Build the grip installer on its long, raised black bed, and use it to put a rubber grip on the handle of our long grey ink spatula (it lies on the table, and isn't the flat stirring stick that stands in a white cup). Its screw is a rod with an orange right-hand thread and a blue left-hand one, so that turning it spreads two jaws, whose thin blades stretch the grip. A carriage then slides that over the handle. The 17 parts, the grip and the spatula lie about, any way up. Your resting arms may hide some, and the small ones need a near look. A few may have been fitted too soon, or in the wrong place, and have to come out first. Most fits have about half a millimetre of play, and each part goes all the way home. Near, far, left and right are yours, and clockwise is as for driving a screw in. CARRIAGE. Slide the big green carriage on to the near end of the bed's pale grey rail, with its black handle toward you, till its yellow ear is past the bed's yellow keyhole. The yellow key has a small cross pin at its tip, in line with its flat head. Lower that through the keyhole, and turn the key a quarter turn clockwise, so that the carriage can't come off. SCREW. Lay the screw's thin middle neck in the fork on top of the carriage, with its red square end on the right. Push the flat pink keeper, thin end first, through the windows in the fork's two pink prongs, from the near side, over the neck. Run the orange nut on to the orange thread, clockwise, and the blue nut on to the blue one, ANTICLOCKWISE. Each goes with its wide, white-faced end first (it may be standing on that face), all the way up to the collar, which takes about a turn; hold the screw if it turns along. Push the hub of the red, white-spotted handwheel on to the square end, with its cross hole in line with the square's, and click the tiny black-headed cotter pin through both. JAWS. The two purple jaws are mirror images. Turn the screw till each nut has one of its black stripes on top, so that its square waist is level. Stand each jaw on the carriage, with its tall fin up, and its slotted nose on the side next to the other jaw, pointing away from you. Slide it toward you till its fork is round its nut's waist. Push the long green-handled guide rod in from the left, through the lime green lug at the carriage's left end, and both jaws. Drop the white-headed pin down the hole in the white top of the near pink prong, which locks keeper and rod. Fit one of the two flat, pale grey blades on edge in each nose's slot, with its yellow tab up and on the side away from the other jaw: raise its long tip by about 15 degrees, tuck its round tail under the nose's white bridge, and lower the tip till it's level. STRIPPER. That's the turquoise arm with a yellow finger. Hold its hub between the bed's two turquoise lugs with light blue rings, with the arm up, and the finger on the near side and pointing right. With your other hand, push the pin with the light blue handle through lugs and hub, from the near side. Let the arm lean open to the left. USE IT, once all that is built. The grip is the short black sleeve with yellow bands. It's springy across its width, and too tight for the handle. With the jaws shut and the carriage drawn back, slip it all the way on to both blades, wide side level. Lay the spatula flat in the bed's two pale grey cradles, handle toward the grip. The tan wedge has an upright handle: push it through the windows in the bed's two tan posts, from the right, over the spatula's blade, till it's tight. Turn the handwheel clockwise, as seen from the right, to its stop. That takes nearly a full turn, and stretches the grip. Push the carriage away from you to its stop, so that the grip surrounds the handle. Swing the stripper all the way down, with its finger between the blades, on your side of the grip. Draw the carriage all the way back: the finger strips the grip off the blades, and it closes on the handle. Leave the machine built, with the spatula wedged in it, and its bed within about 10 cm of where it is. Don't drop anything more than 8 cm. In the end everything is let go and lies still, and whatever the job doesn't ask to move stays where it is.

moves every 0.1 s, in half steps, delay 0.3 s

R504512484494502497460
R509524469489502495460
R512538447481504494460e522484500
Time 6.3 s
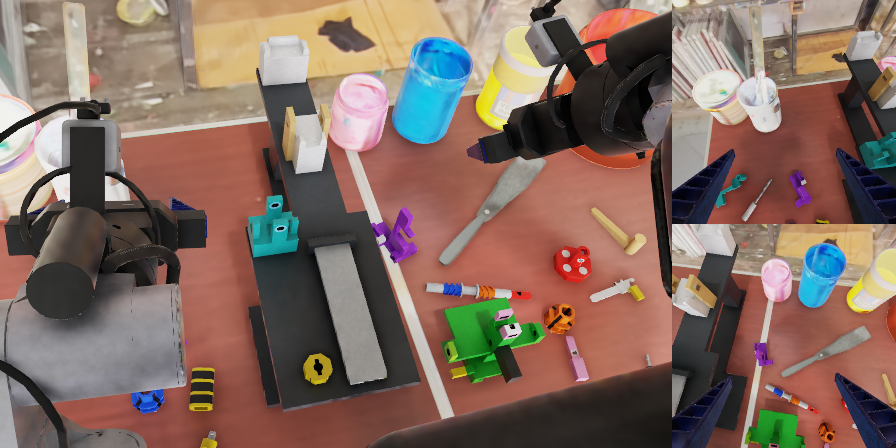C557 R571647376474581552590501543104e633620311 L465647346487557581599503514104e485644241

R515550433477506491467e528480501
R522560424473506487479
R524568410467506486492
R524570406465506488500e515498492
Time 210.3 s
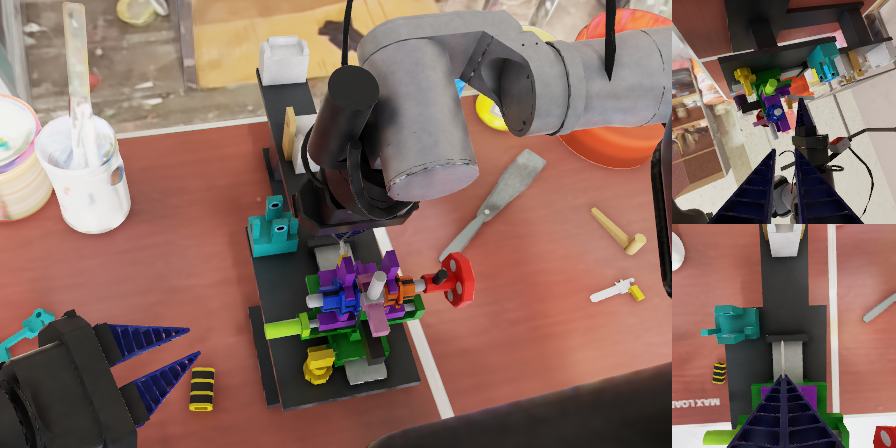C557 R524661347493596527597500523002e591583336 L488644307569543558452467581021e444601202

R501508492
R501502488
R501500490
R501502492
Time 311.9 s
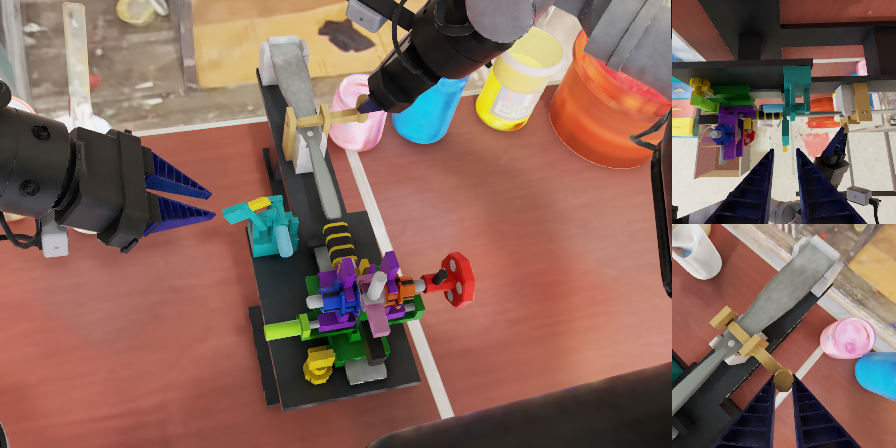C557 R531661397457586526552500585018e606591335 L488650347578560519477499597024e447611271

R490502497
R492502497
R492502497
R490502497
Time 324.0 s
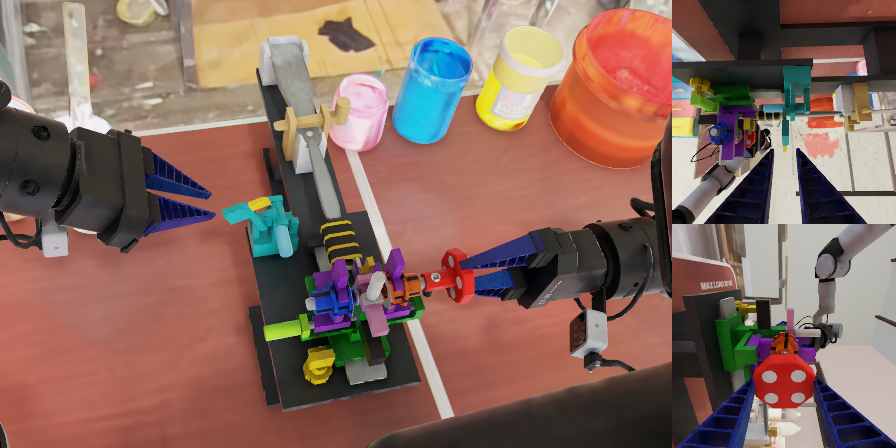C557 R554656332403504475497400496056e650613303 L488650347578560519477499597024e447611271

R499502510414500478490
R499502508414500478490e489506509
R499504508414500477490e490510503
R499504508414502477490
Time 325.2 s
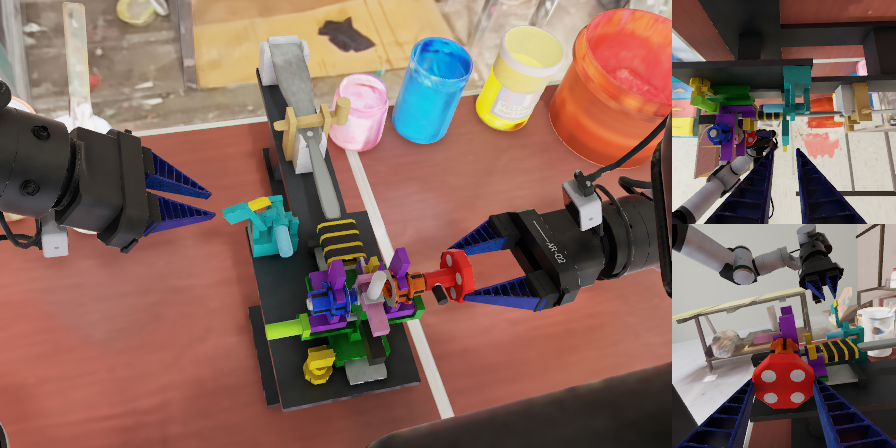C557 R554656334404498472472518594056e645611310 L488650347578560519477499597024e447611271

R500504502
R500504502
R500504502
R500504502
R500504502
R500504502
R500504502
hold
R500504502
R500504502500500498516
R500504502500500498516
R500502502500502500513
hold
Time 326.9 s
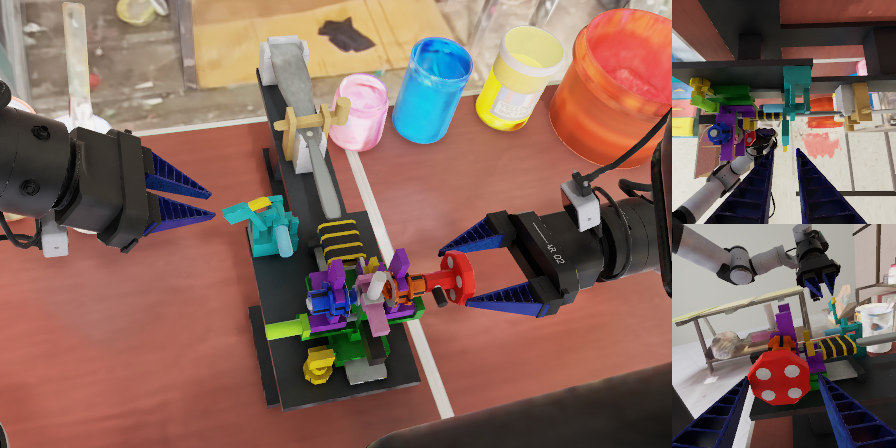C557 R554657334404498473473520594070e645612309 L488650347578560519477499597024e447611271

R501496494531500509500
R503498494551500514500
R502502498567502517500
R502500500570502520500
R500500500570502522500e500530468
R500500500570502522500e498532468
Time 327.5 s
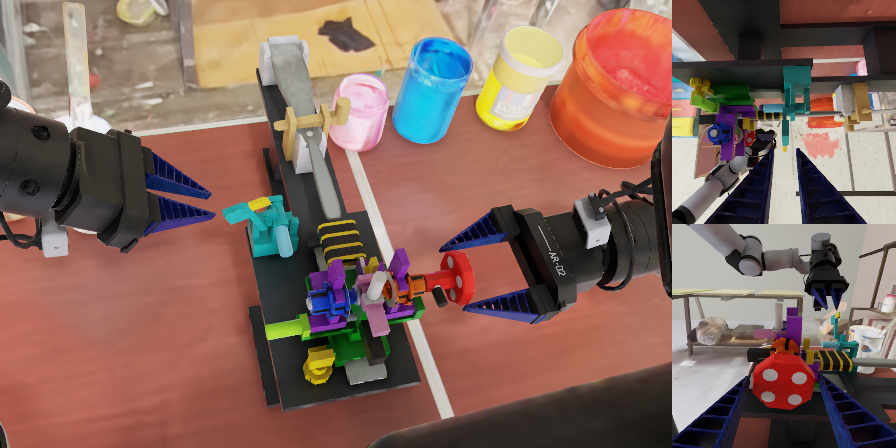C557 R554656333404498472472488595070e646613307 L488650347578560519477499597024e447611271

R502498502568504522500
R502500502568504520500
R502502500570502520500
R502500500560502519500
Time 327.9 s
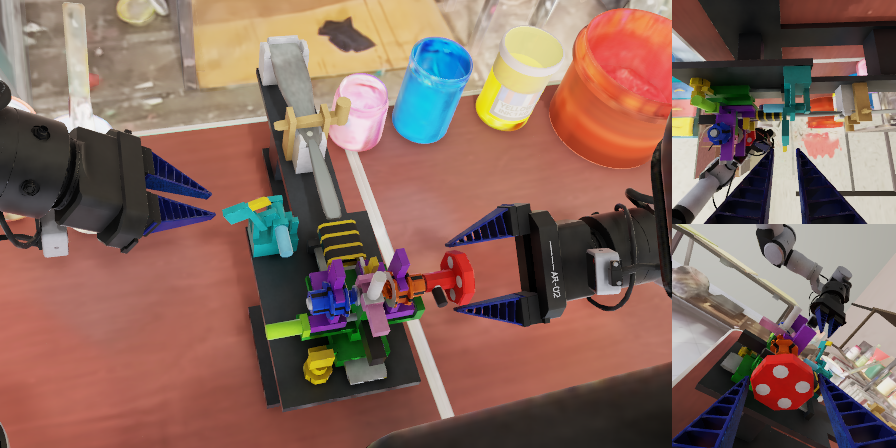C557 R553656333404498472480436574070e646618302 L488650347578560519477499597024e447611271

R502502502551502516500
R502502500537502510500
R502502502527502507500
R502502500514500504500
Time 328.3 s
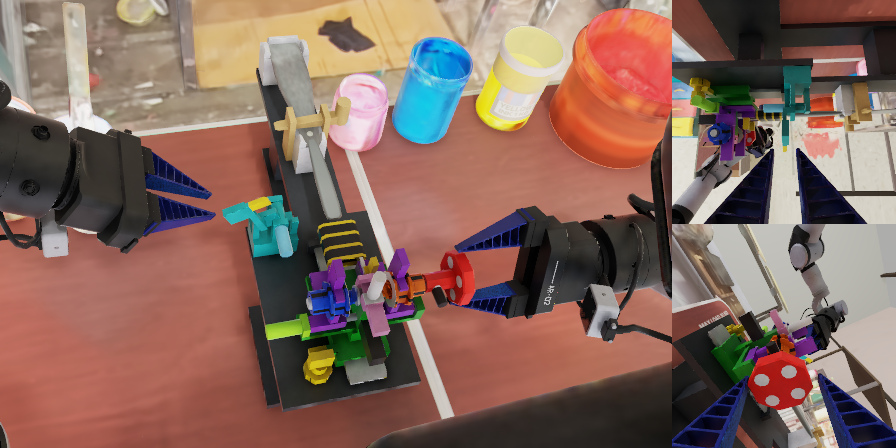C557 R553656333404498472492407535070e645621299 L488650347578560519477499597024e447611271

hold
hold
hold
hold
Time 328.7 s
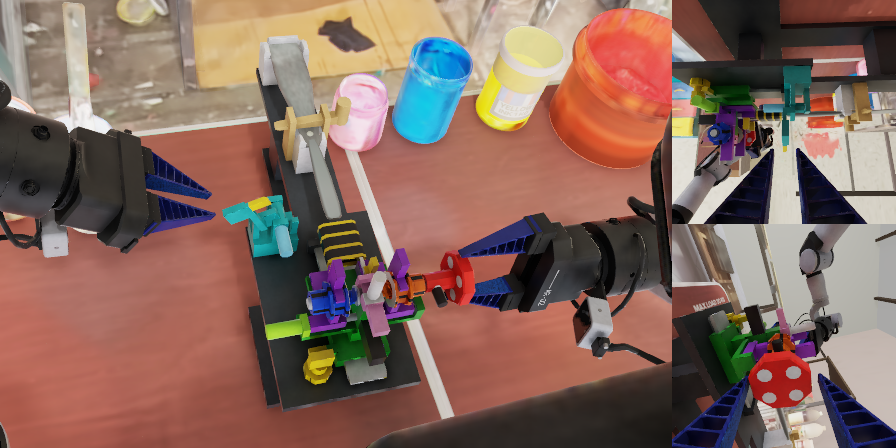C557 R554656333404498472497402519070e644623298 L488650347578560519477499597024e447611271

R500500500500500500460
R500500500500500500460
R500500500500500500460
R500500500500500500460
R500500500500500500460
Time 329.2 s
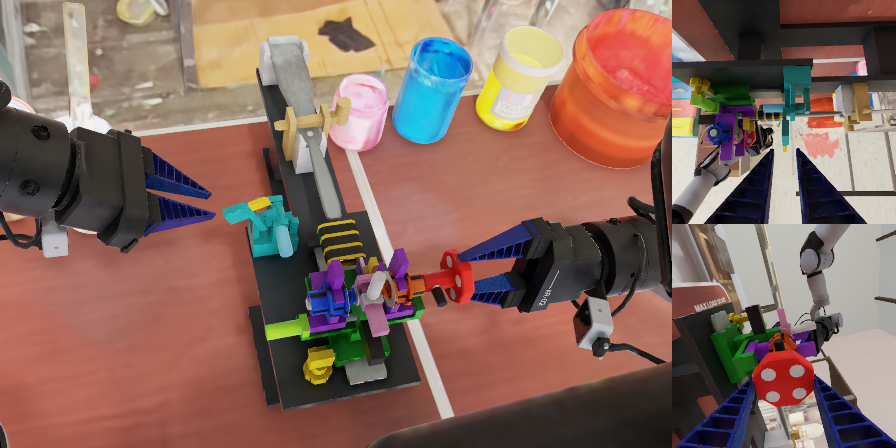C557 R554656333404498472497402519057e644623298 L488650347578560519477499597024e447611271

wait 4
R500500500484500496490
R500500500467500492490
R500500500447500486490
R500500500432500482490
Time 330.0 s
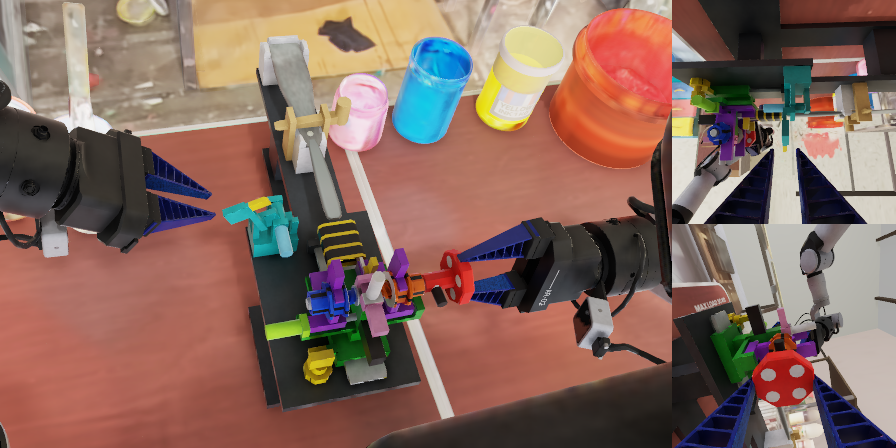C557 R554656333404498472496403522057e644622298 L488650347578560519477499597024e447611271

R500500498426500482490
R500500498426500482490
R500500498435498485490
R498500498445498486490
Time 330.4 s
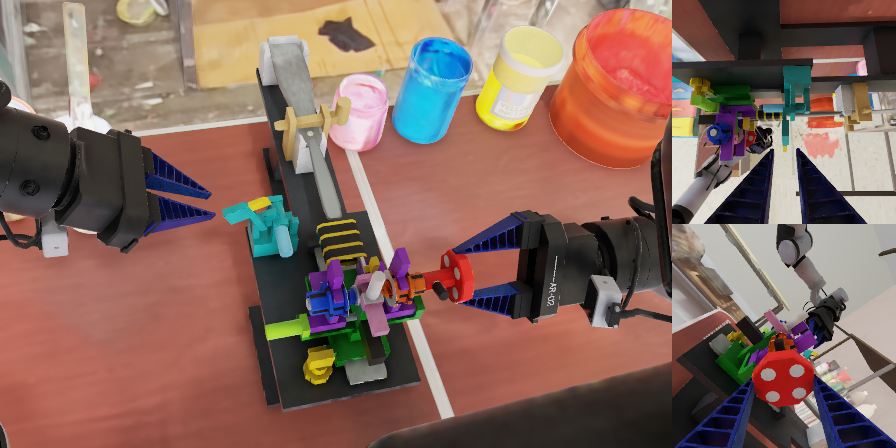C557 R554656333403496474487422561057e646620299 L488650347578560519477499597024e447611271

R498500500459500489490
R500500500471500493490
R500498500482500496490
R500498500494500499490e499508494
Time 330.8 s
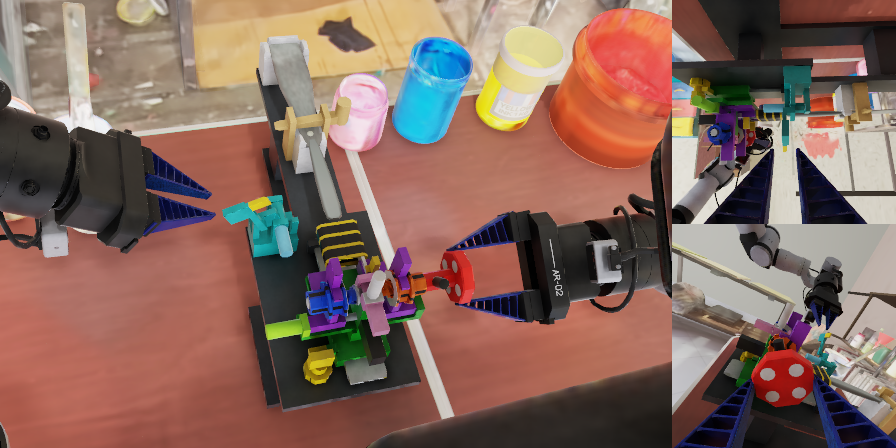C557 R554656333403496476480458588057e647617301 L488650347578560519477499597024e447611271

Re497510492
hold
hold
hold
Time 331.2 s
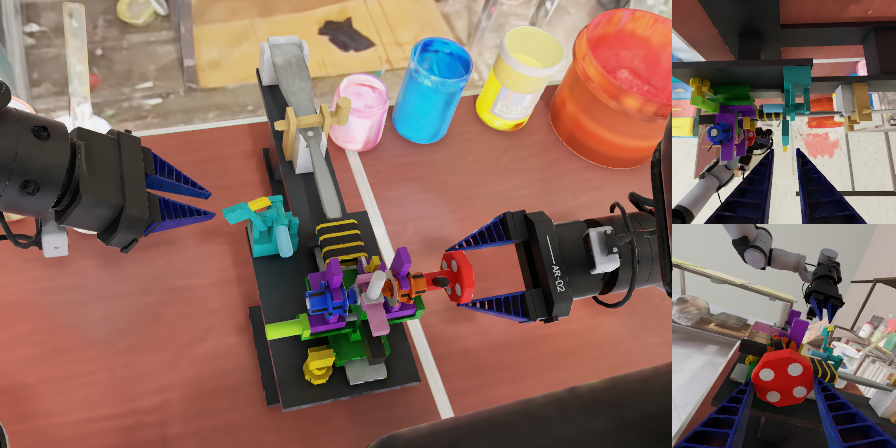C557 R554656333403496476478467592058e647617302 L488650347578560519477499597024e447611271

R498498500510502505516
R498498500521502506516
R500500500516500504513
hold
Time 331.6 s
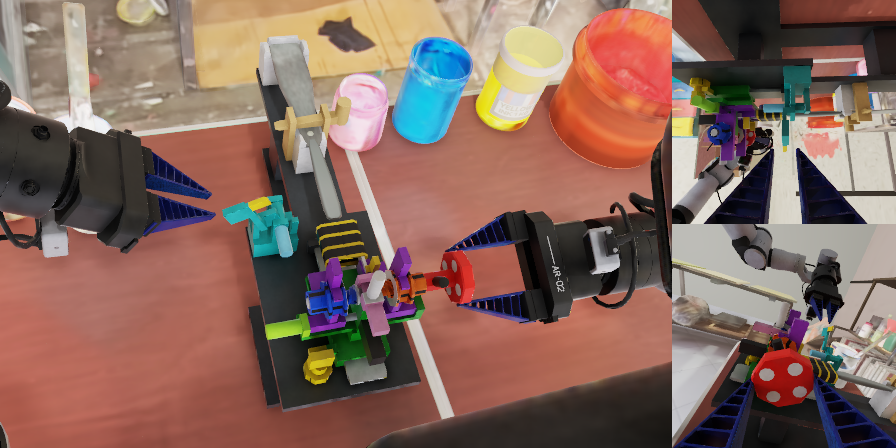C557 R554656333403496476479466592058e647617301 L488650347578560519477499597024e447611271

R508504501
R518504504
R533506508
R547506513
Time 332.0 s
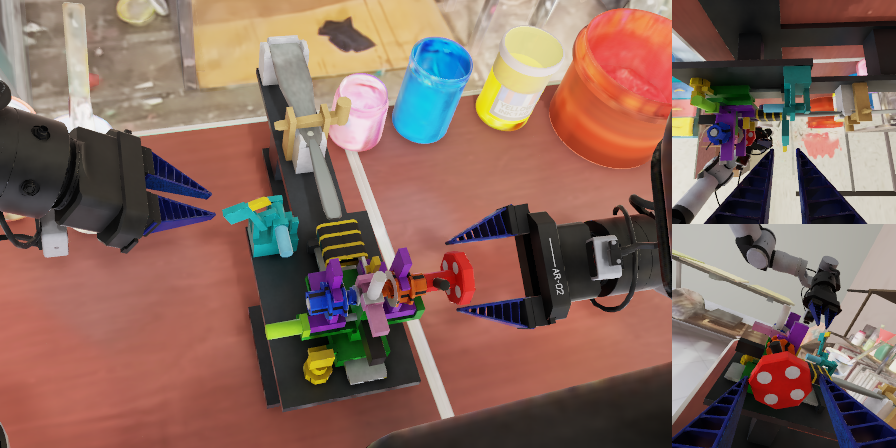C557 R554656333403495476480459589072e647618300 L488650347578560519477499597024e447611271

R564506499522506500500
R578506482542510501500
R538508446558514502500
R492504425570516504500
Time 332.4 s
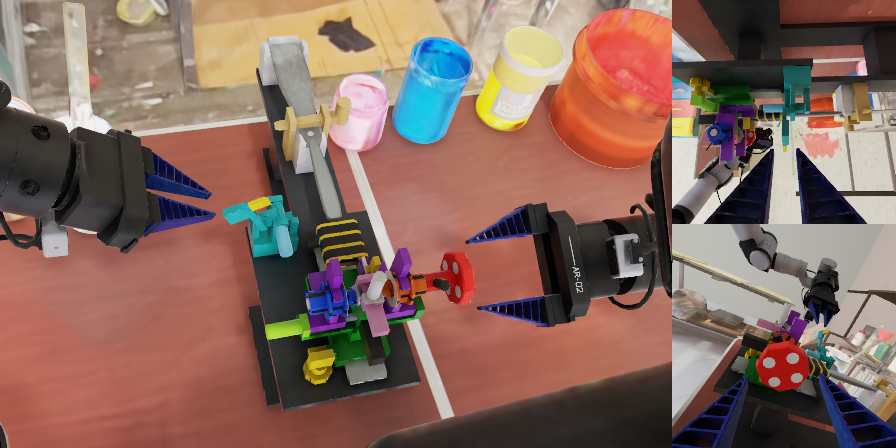C557 R562656335403495476481456588072e649617299 L488650347578560519477499597024e447611271

R447506418570514504500
R421508431572516504500e495536397
R411514452566514507500e467556414
R418520475560514507500
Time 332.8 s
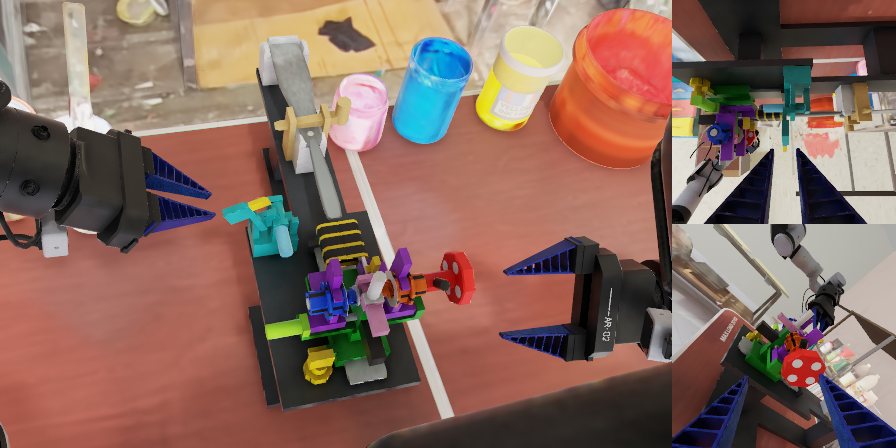C557 R566658324401502487491421561072e657615284 L488650347578560519477499597024e447611271

R433522487548512503500
R445520488538510502500
R462518494528506501500
R476516495518504500500
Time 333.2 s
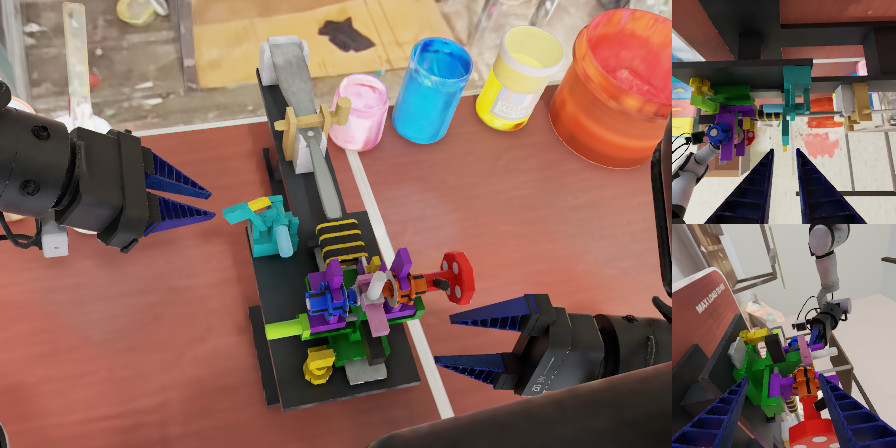C557 R550661316400501497498403522072e653623269 L488650347578560519477499597024e447611271

R490510499510502499500
R498504500
R502506498
R500504498
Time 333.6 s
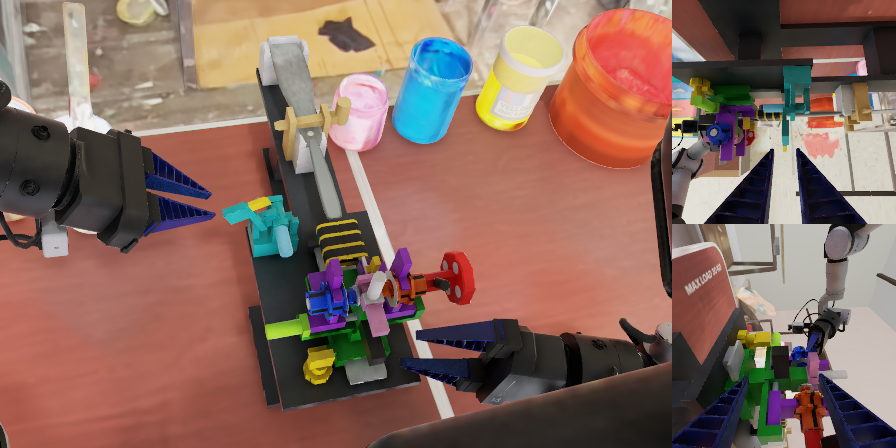C557 R541664315400499502501400501072e646630264 L488650347578560519477499597024e447611271

R500504500
hold
hold
hold
R494502499500500498470
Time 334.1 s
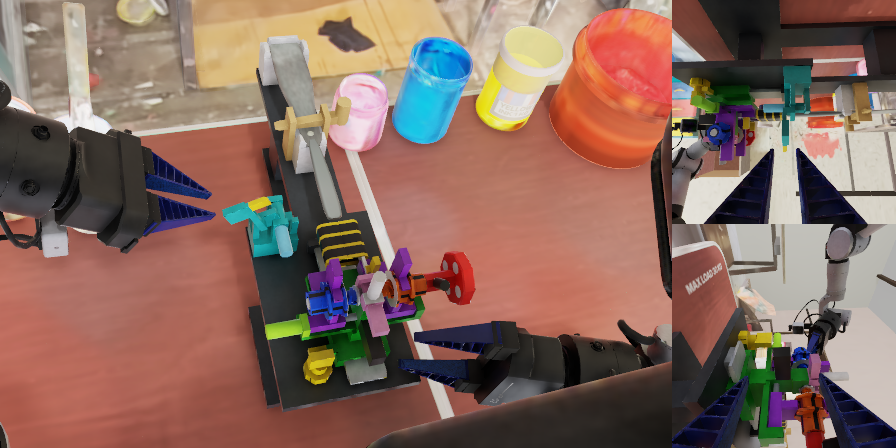C557 R541664314400499502501400500072e646630264 L488650347578560519477499597024e447611271

R486502500500500498470
R482498498500500500482
R482496498
R474498499
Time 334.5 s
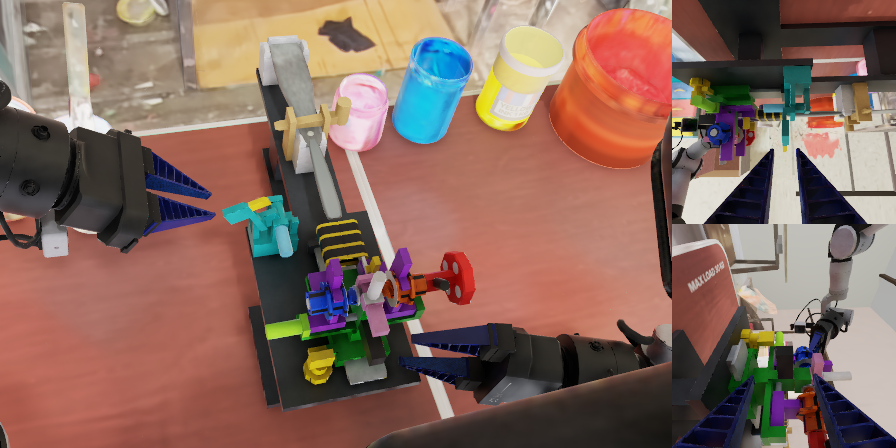C557 R541665315400501503499400500061e645630264 L488650347578560519477499597024e447611271

R464498500
R468496499
R476496497
R482498498
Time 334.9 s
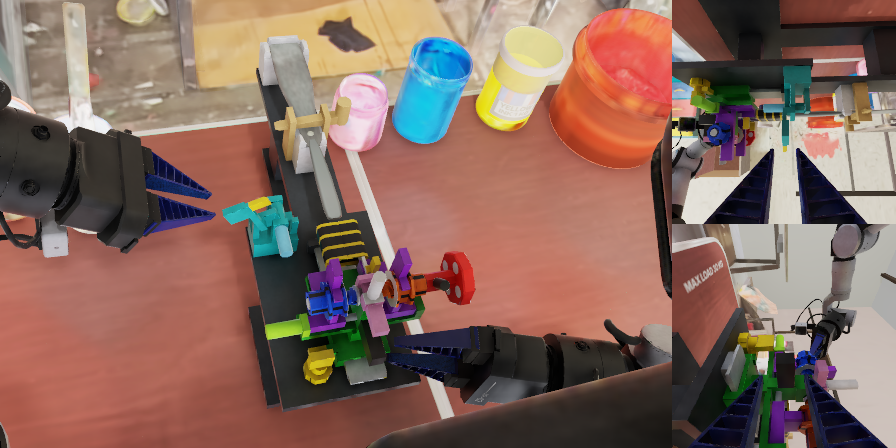C557 R536665315400501503499400500043e644632264 L488650347578560519477499597024e447611271

R486498498
R494498499
hold
hold
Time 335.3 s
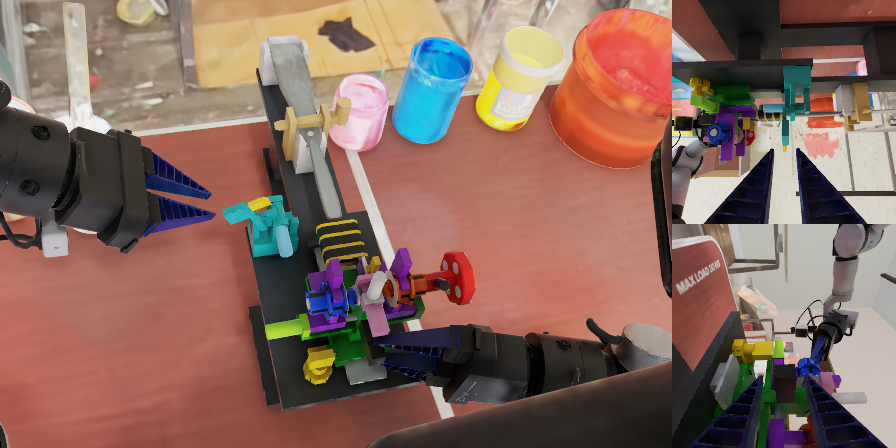C557 R532665315400501503499400500043e642633265 L488650347578560519477499597024e447611271

hold
R498500500500500502460
R498500500500500502460
R500500500500500500471
R500500500500500500481
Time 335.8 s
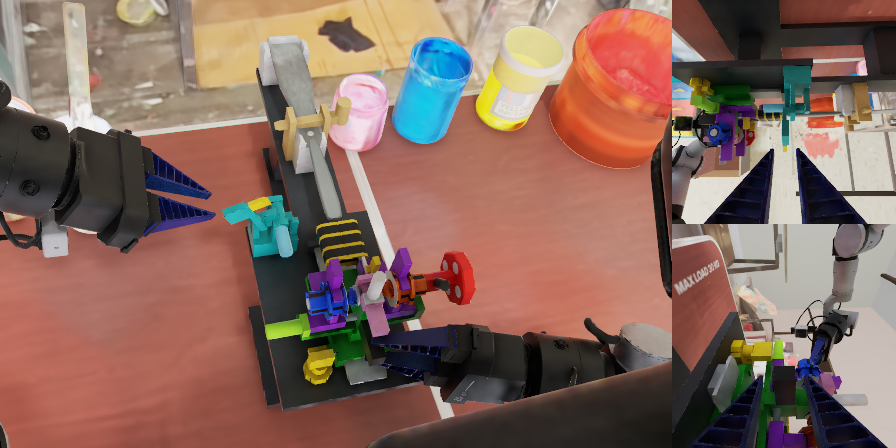C557 R531665315400500503500400500036e641633265 L488650347578560519477499597024e447611271

R500500500500500500481
R500500500500500500481
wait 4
R500500504
R499500508
R496500514
R496500518
R495500524
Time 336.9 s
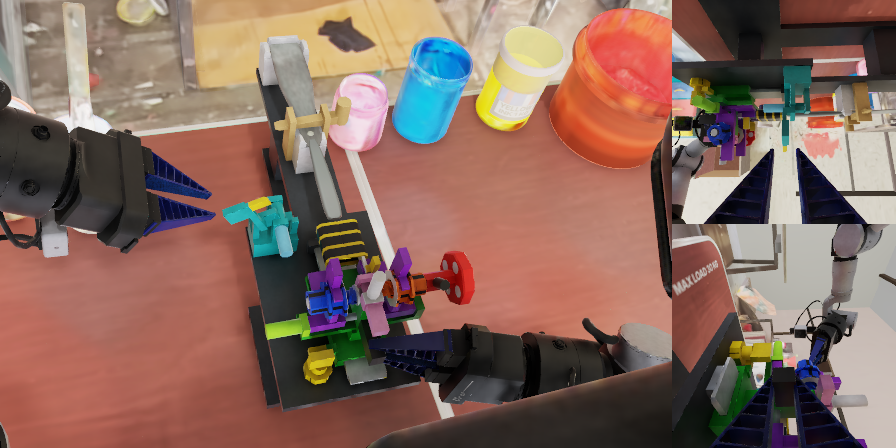C557 R531664315400500503500400500020e641634266 L488650347578560519477499597024e447611271

R495500528
R495500528
R495500528
R495500528
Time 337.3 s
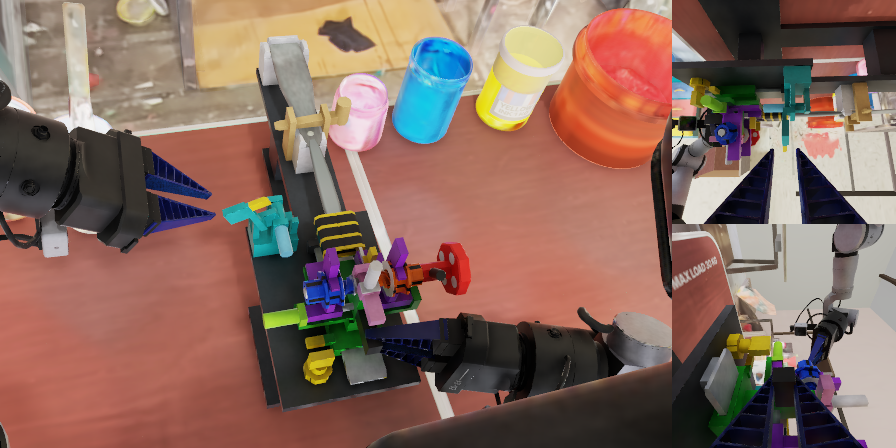C557 R530664318400500502500400500020e640634269 L488650347578560519477499597024e447611271

R495500528
R495500528
R495500528
R495500526
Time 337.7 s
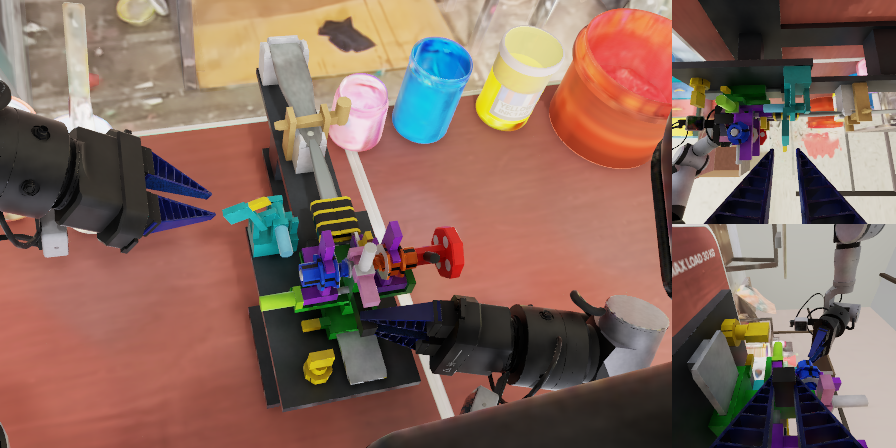C557 R529664323400500502500400500020e638635272 L488650347578560519477499597024e447611271

R495500524
R496500520
R498500518
R499500512
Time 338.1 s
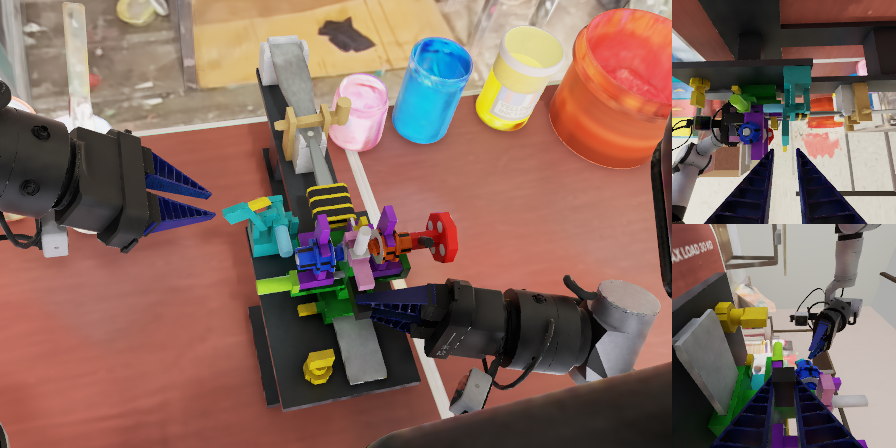C557 R528664328400500502500400500020e636636276 L488650347578560519477499597024e447611271

R499500510
R499500508
R499500506
R499500506
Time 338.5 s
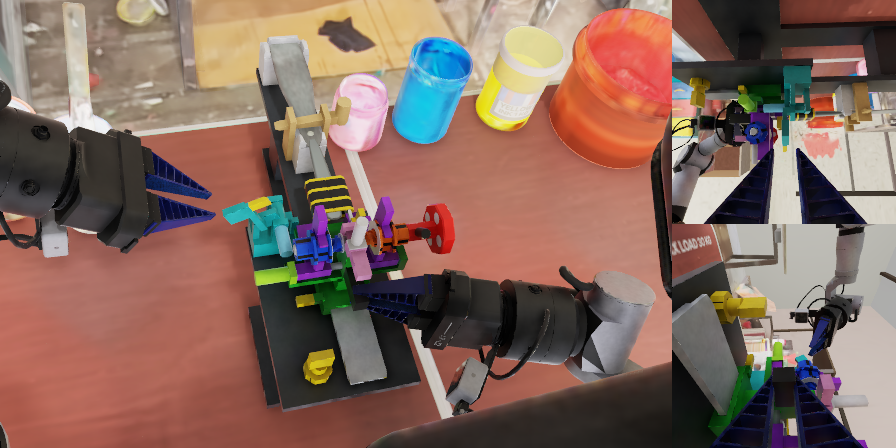C557 R527664330400500502500400500020e635636278 L488650347578560519477499597024e447611271

R499500506
R499500506
R499500506
R499500506
R499500506
R499500506
R499500506
R499500506
R499500506
R499500506
R499500506 L512510503502502500506
R499500506 L521518506502502498506
R499500506 L529524507
R499500506 L527524507
R499500506 L526520505
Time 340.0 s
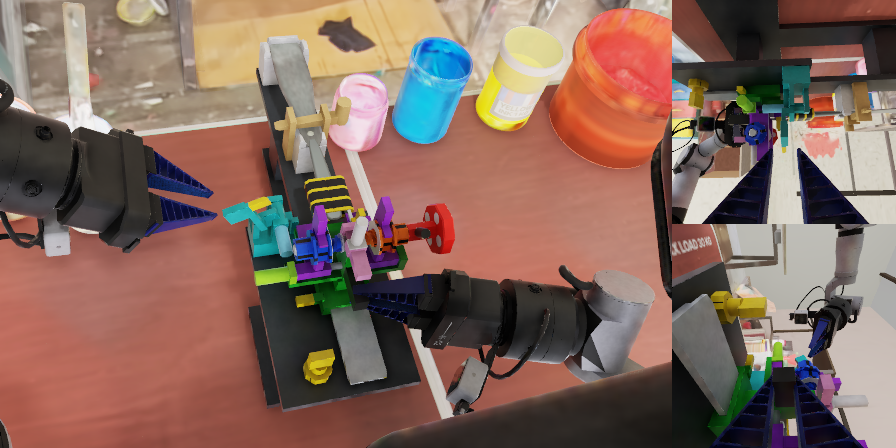C557 R527664330400500502500400500020e635636279 L490651348578560520477498597028e448611271

R499500506 L522516504
R499500506 L514510504
R499500506 L510508501
R499500506 L506504501
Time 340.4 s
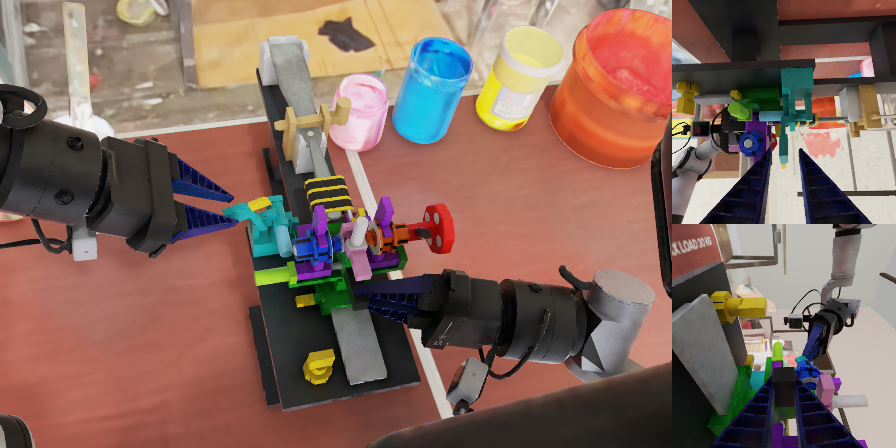C557 R527664330400500502500400500020e635636279 L495655349578559520477498597029e450614272

R499500506 L504504500
R499500506
R499500506
R499500506
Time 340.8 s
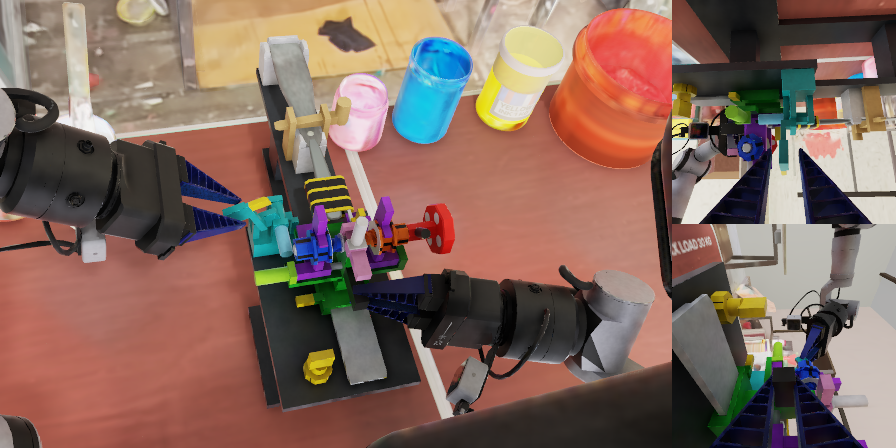C557 R527664330400500502500400500020e635636279 L496656349578559519478498597029e451615272

R499500506
R499500506
R499500506
R499500506
R499500506
R499500506
R499500506
R499500506
R499500506 L500498500500500500495
R499500506 L500500500500500500495
R499500506 L500500500500500500492
R499500506 L500500500500500500492
R499500506 L500500500500500500492
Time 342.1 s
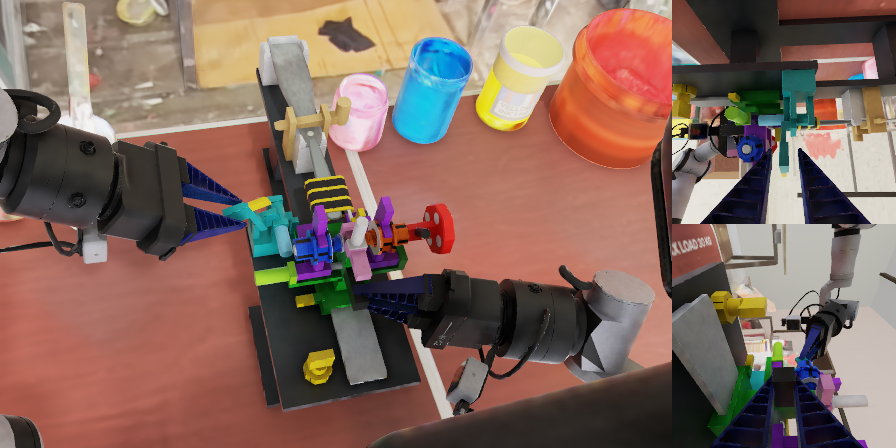C557 R527664330400500502500400500020e635636279 L496656349578559519477498597027e451615272

R499500506 L500500500500500500492
R499500506 L500500500500500500493
R499500506 L500500500500500500494
R499500506 L500500500500500500495
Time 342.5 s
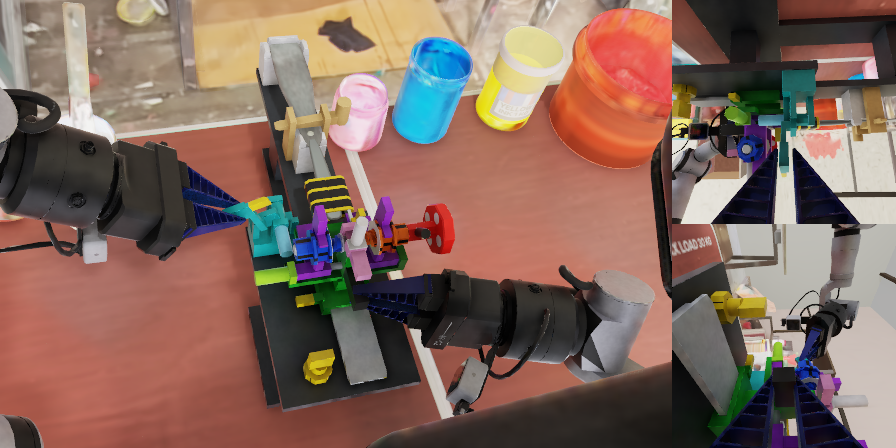C557 R527664330400500502500400500020e635636279 L496656349578559519477498597015e451615272

R499500506 L500500500500500500495
R499500506 L500500500500500500495
R499500506 L500500500500500500495
R499500506 L500500500500500500506
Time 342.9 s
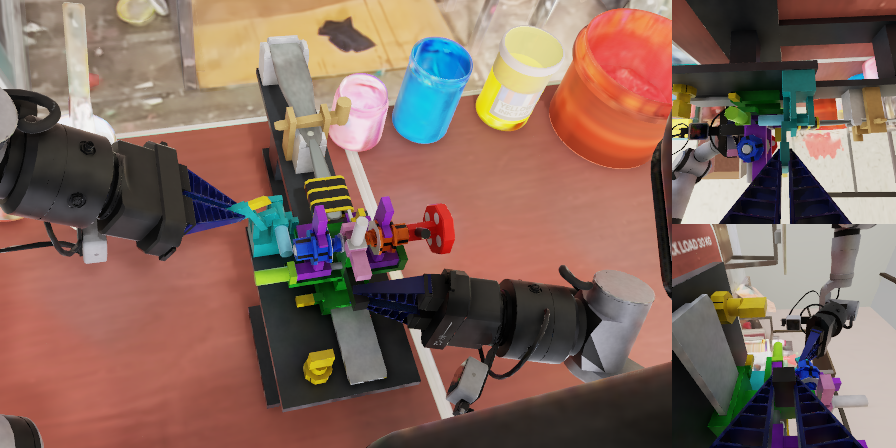C557 R527664330400500502500400500020e635636279 L496656349578559519477498597009e451615272

R499500506
R499500506
R499500506
R499500506
R499500506
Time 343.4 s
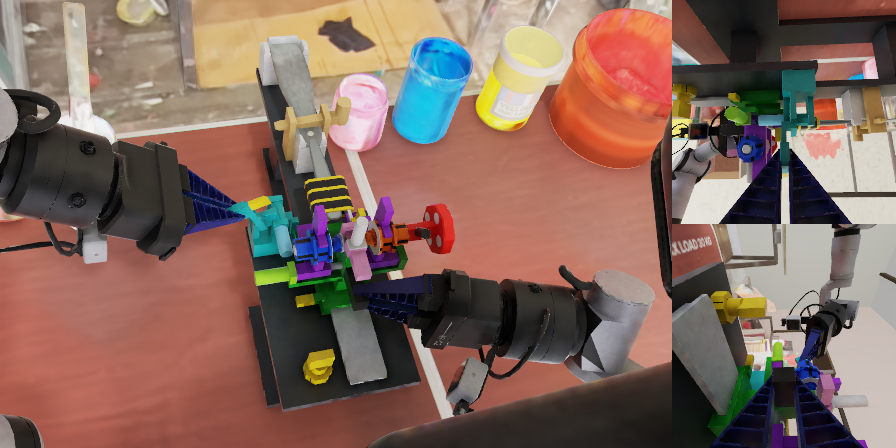C557 R527664330400500502500400500020e635636279 L496656349578559519477498597009e451615272

R499500506
R499500506
R499500506
R499500506
R499500506
R499500506
R499500506
R499500506 L504494500497500506500
R499500506 L508490503495498511500
R499500506 L516484504494500519500
R499500506 L524478505495502526500
R499500506 L531476507495502528500
R499500506 L535478508497502526500
R499500506 L535484508497502526500
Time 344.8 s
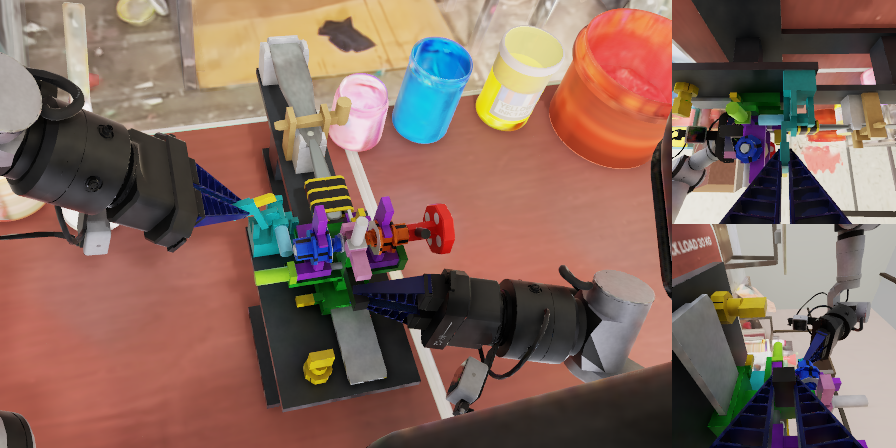C557 R527664330400500502500400500020e635636279 L497655350573566518476501597009e450613273

R499500506 L533488508495502528500
R499500506 L537492508495502528500
R499500506 L537496508495502526500
R499500506 L535500508495502526500
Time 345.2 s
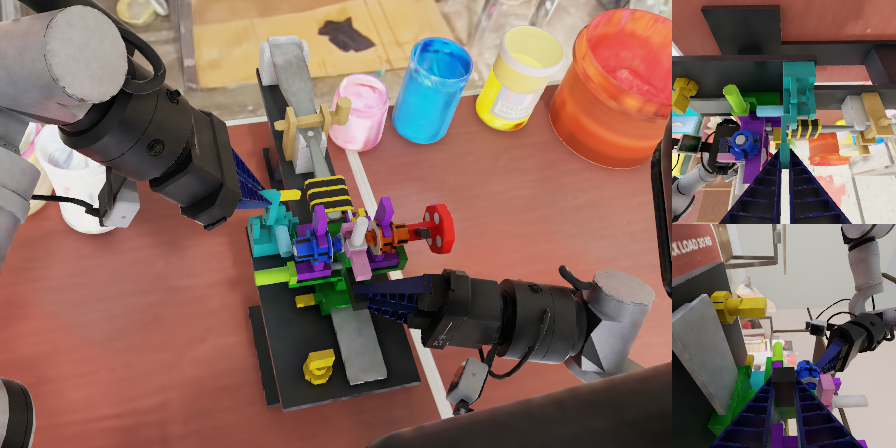C557 R527664330400500502500400500020e635636279 L503652351558580514476500597009e450608278

R499500506 L535504508495502528500
R499500506 L535508508495502528500
R499500506 L531512507493502527500
R499500506 L527516507493500527500
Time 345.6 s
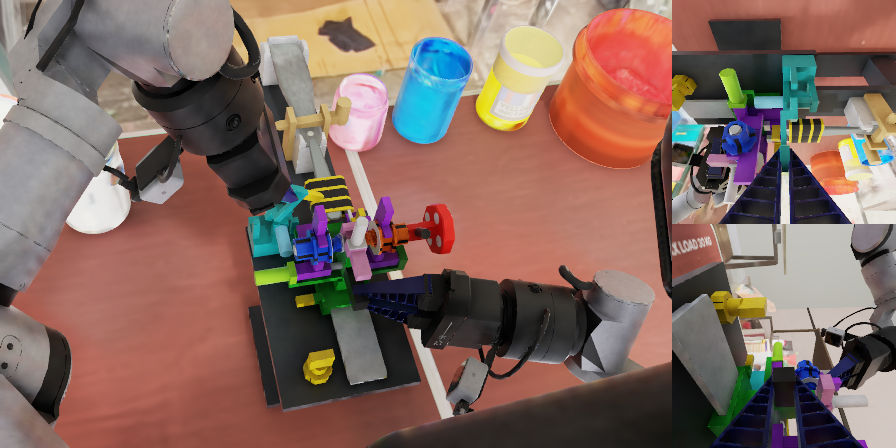C557 R527664330400500502500400500020e635636279 L510651353538592510476500597009e457602288

R499500506 L527518507493500527500e550464540
R499500506 L524522505493500527500e554462538
R499500506 L520526504493500529500
R499500506 L516524504493500525500
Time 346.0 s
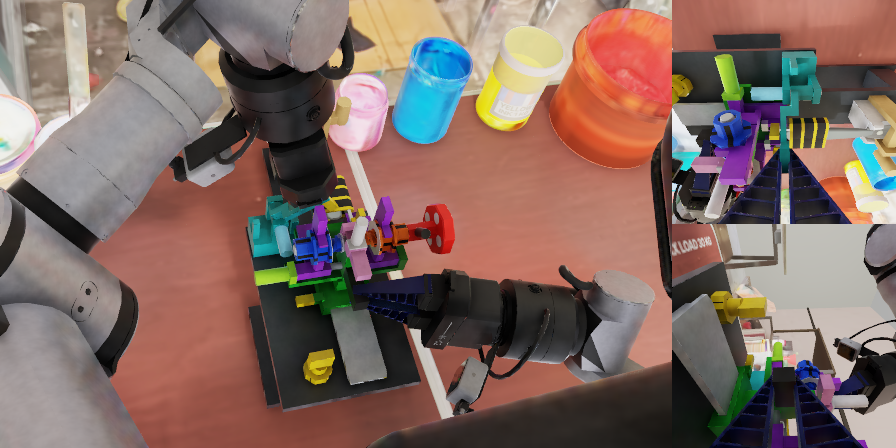C557 R527664330400500502500400500020e635636279 L517654354519598505477500597009e467598297

R499500506 L512522503496500522500
R499500506 L508518503496500516500
R499500506 L504514500497500512500e527480511
R499500506 L500506500e509482507
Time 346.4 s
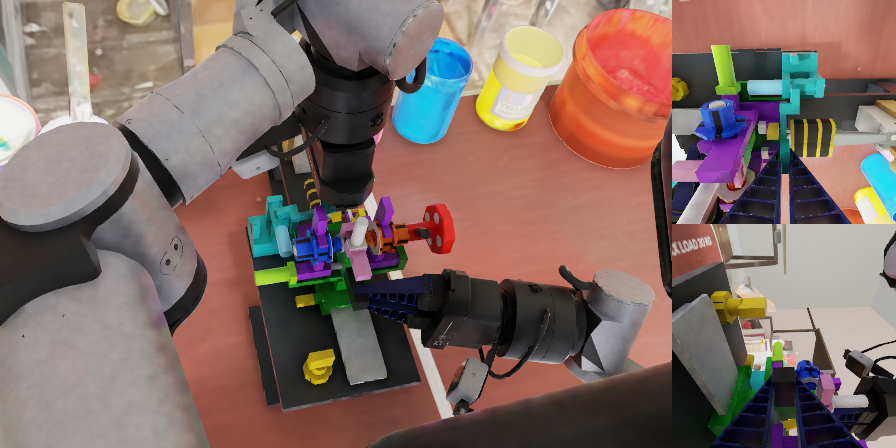C557 R527664330400500502500400500020e635636279 L521659355500600500477499597009e479592303

R499500506
R499500506
R499500506
R499500506
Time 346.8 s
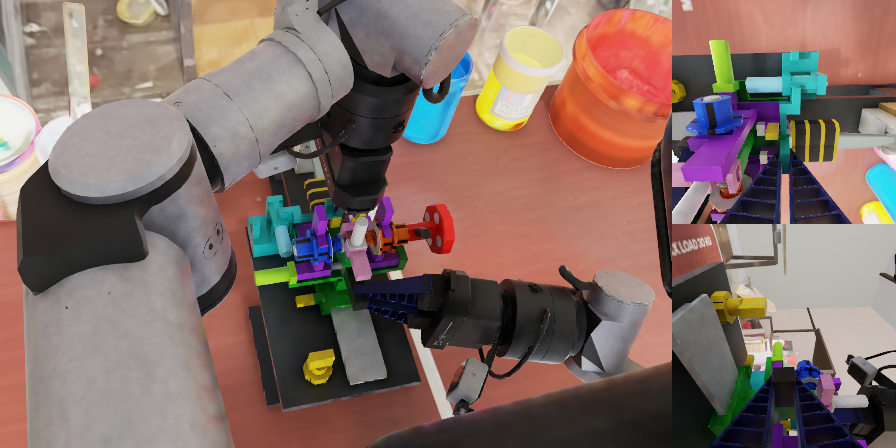C557 R527664330400500502500400500020e635636279 L522661356493600499477500597009e485590305

R499500506
R499500506
R499500506
R499500506
R499500506
R499500506
R499500506
R499500506
R502500502
R502500498
R503500490
R506500485
R507500477
R507500475
R507500471
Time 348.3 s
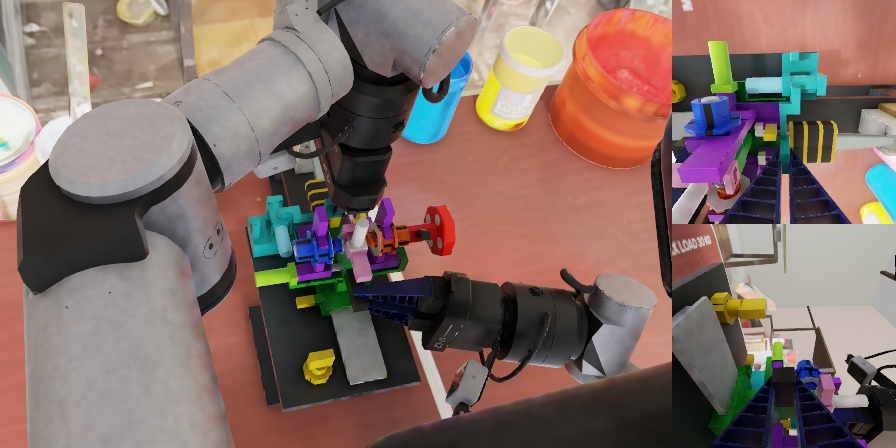C557 R527664330400500503500400500020e636636278 L522661356493600499477500597009e485590305

R507500469
R507500469
R507500469
R507500471
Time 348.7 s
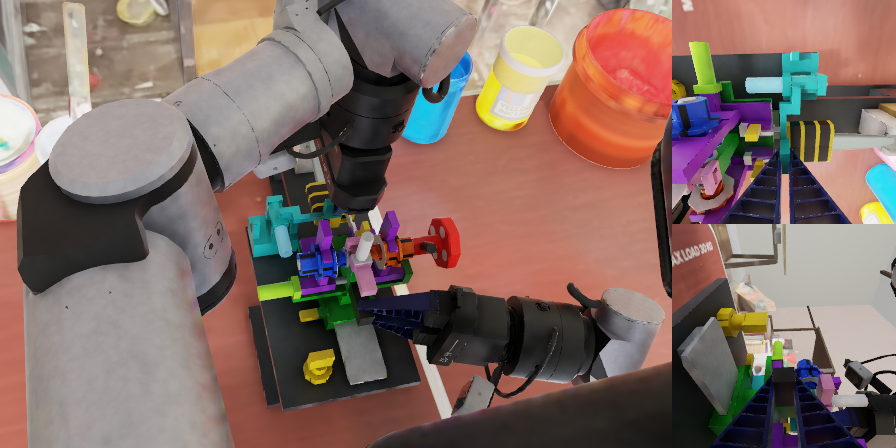C557 R528664325400500504500400500020e637635273 L522661356493600499477500597009e485590305

R507500469
R507500471
R505500472
R504500478
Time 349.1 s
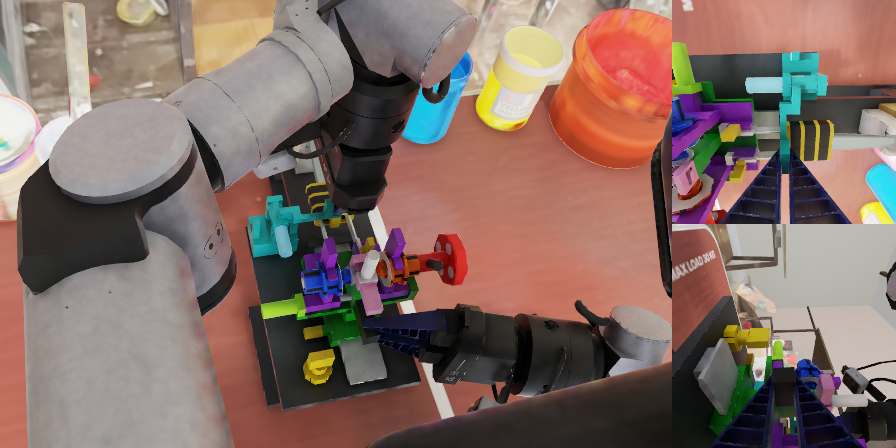C557 R530664320400500504500400500020e639634269 L522661355493600499477500597009e485590305

R504500480
R504500486
R503500488
R501500492
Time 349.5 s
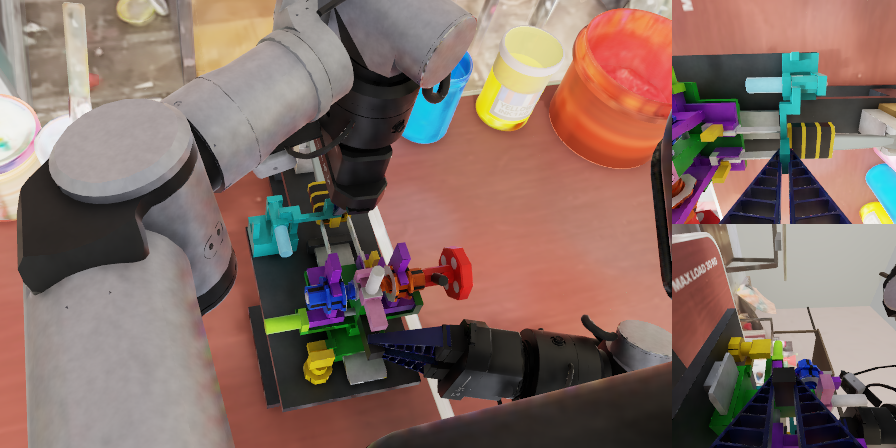C557 R531664316400500504500400500020e641634266 L522661356493600499477500597009e485590305

R501500494
R500500496
R500500496
R500500496
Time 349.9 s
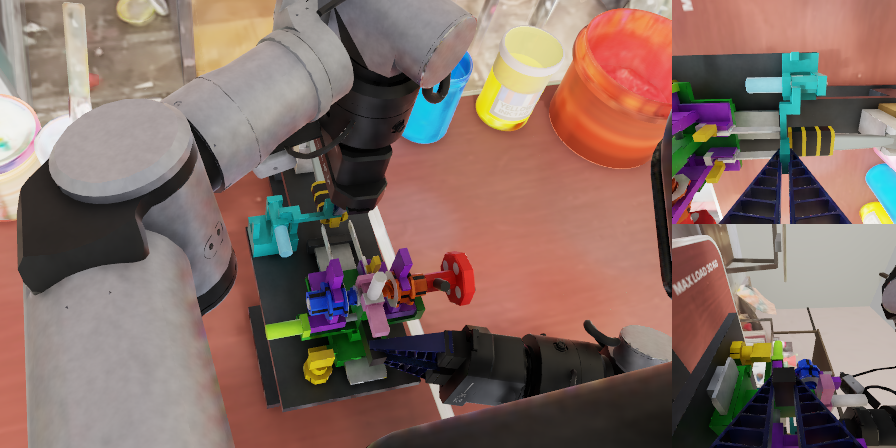C557 R531664315400500504500400500020e641633265 L522661356493600499477500597009e485590305

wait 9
R500500498500500500514 L500500500500500500514
R500502500500500500510 L500500500500500500510
R500502500500500500508 L500500500500500498505
hold
R510500503 L502492498
R518500504 L506482499
